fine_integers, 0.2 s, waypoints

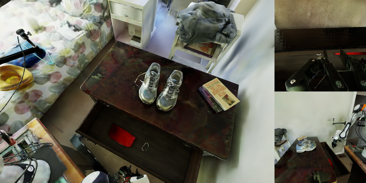R 322 -326 -109, 29 15 -94, -27 96 7, 35. Camera 378 -298 709, 35 30 -89, 66 -75 1
32237,-32646,-10862,-3687,27995,1653,3526

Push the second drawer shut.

32766,-34342,-15723,-3714,27767,2143,3578
